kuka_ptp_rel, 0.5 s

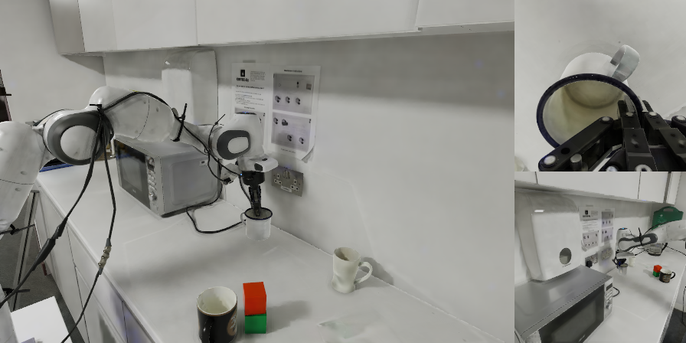R joints -2 31 -3 -81 -2 117 35, 733 -71 113, 10 -8 -99, 61 79 0, 5. Camera 84 -779 578, 64 70 -31, 74 -67 2

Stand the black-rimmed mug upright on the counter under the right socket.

PTP_REL {A1 0.78, A2 4.41, A3 -0.01, A4 1.54, A5 0.02, A6 2.77, A7 1.02}
GRIP(0.1)
